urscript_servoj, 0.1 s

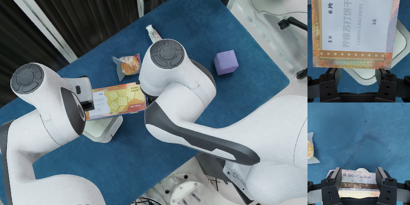R joints 18 -23 10 -153 13 136 80, 358 -48 241, 4 13 -99, -95 30 0, 48. L joints 14 -13 -24 -142 -9 129 59, 438 163 235, -3 -3 -100, -95 31 2, 48. Camera 184 41 1075, 17 -11 -98, -53 -85 0
servoj([0.3087, -0.3967, 0.1676, -2.6774, 0.2301, 2.3689, 1.3998]) # right
rq_move(111) # right
servoj([0.2379, -0.2184, -0.4210, -2.4730, -0.1543, 2.2460, 1.0334]) # left
rq_move(111) # left

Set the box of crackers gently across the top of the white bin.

servoj([0.3398, -0.2682, 0.2287, -2.5802, 0.2517, 2.4290, 1.4824]) # right
servoj([0.2741, -0.2367, -0.3645, -2.4953, -0.1553, 2.2520, 1.1202]) # left
rq_move(112) # left
